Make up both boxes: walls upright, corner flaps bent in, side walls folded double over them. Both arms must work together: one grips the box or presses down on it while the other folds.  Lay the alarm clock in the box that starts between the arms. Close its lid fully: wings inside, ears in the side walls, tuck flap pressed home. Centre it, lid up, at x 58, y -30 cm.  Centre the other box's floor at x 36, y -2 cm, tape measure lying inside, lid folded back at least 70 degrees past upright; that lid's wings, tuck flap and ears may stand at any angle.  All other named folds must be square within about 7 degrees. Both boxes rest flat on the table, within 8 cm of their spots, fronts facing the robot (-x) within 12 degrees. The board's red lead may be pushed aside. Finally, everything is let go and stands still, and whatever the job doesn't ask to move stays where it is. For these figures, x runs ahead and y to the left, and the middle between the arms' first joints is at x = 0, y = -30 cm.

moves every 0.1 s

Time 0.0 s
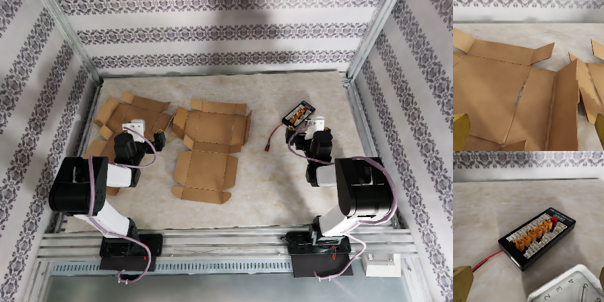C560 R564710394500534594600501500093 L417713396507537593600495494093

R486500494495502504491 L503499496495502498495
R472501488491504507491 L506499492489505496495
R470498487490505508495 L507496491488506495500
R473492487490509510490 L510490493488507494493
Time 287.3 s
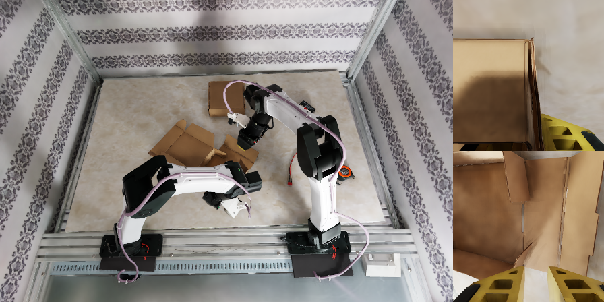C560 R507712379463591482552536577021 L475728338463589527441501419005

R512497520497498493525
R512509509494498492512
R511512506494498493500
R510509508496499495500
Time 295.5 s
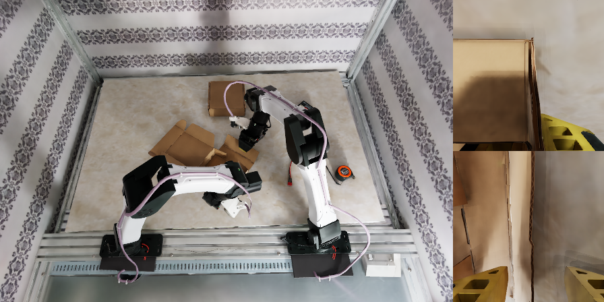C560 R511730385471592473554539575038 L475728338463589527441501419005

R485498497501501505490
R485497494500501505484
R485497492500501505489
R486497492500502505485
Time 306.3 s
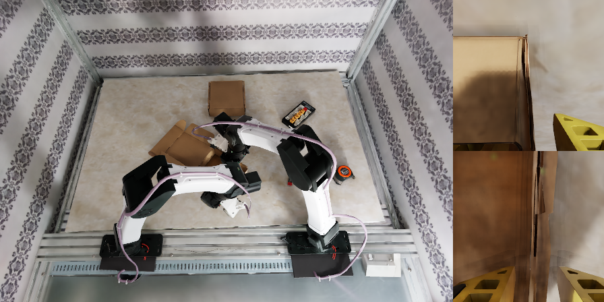C560 R497730370490599506557501582029 L474728338462589527442500419029

R499497500 L503500501
R498497500 L503500501
R498487501 L503490501
R498477501 L502480501
R498468500 L503471502
R500464498 L505463502
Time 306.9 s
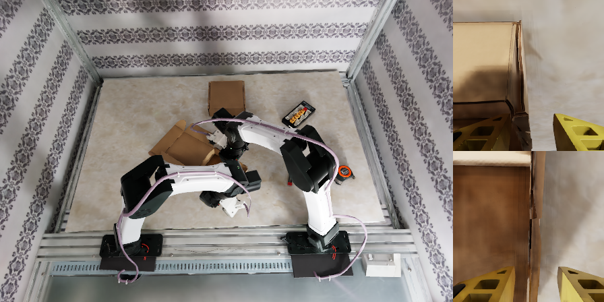C560 R496723371488599508557500582030 L474724338462588527442499419029

R503466495 L506461502
R505469493497501498500 L503462501
R520477491496501497506 L488470494500497499500
R535483489496501497506 L475477487500493500500
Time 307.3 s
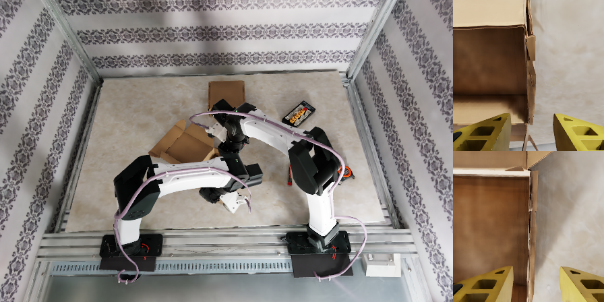C560 R496713372487599509557500582034 L474714337463589527442501418029

R546486487496500497500 L464482481500489500500
R542494488496500497500 L470489483499490501500
R541498487495499497506 L472492484499488501500
R541501486495498497506 L472494485500487500500
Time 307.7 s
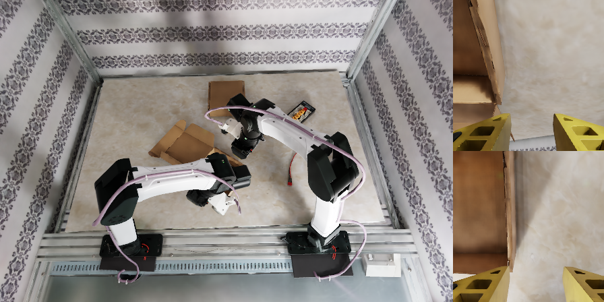C560 R508708371488599511558498581039 L464710332461589524450501413029

R543501485494498498500 L469493484500486500500
R545498486494506499500 L469491487500481498500
R542498486494511499500 L470491490500476496500
R536503485493518499505 L473493495500473495500
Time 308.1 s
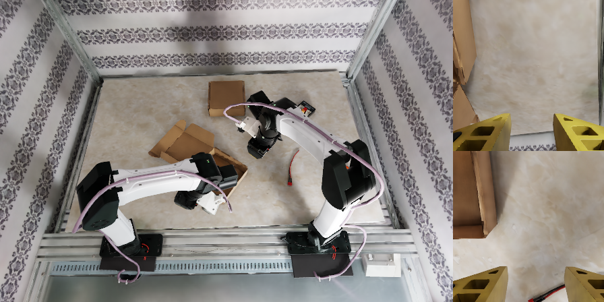C560 R522705370489599512564498577041 L454707329460590517466502406029

R530506485492522500505 L477494497499472495500
R526508486492526500505 L481495499499472495500
R525509486492528500500 L482497499499472495500
R525508487492530500500 L482497499499472495500
